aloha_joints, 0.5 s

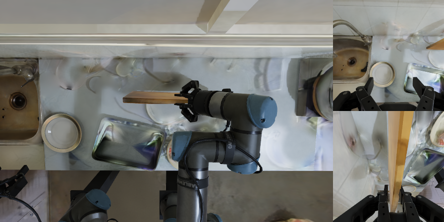R joints -92 -102 -86 -79 127 88, 586 -240 314, 5 58 -82, -100 1 -5, 27. L joints -47 -55 -111 -86 72 40, 375 292 404, 45 -4 -89, 0 -100 4, 88. Camera 612 -198 1007, -10 0 -100, 0 -100 0
[-0.815, -0.952, -1.933, -1.508, 1.250, 0.693, 1.00, -1.611, -1.779, -1.506, -1.381, 2.212, 1.544, 0.30]

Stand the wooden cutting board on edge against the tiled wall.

[-0.815, -0.952, -1.933, -1.508, 1.250, 0.693, 1.00, -1.701, -2.071, -1.201, -1.461, 2.212, 1.423, 0.01]
